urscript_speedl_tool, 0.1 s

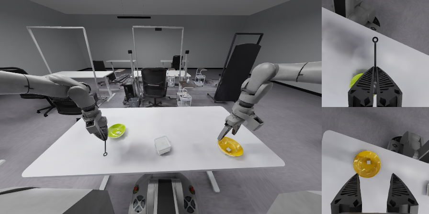R 433 482 390, 0 100 0, -94 0 -35, 119. L -371 503 388, 0 100 0, -90 0 -44, 6. Base. Camera 616, 0 55 84, 100 0 0

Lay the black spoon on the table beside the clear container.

speedl(in_tool([0.000, 0.000, 0.000, 0.00, 0.00, 0.00]), a=5) # right
rq_move(0) # right
speedl(in_tool([0.106, -0.259, -0.021, 0.03, -0.01, -0.01]), a=5) # left
rq_move(253) # left
set_base([0.000, 0.000, 0.00])
